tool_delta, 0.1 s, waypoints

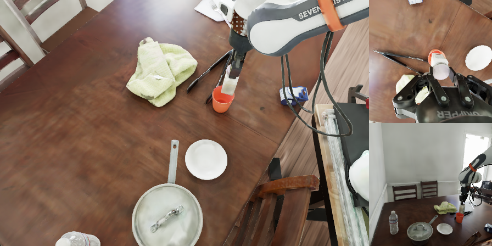R 148 611 495, -2 100 -1, -22 -1 -98, 43. Camera 825, 0 89 46, 100 0 0

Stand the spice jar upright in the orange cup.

R488505495502503502460
